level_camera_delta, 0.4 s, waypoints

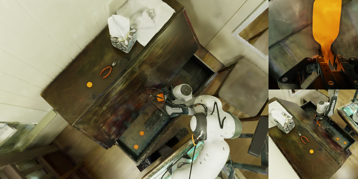R 272 1542 237, -9 99 8, -29 -10 95, 21. Camera 1576, 0 98 18, 100 0 0

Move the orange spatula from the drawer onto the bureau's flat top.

R487362483499497499479
